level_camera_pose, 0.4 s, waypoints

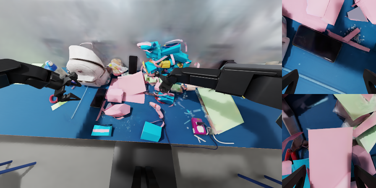R 165 537 367, -18 97 17, 54 -5 84, 68. L -349 425 258, 40 91 12, 29 0 -96, 90. Base. Camera 602, 0 87 50, 100 0 0
R541634342482597517554495584068 L413606315540591512529500404090 B500500500

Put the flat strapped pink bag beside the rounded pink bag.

R540634342482597518553494585059 L413606315540591512529500404092
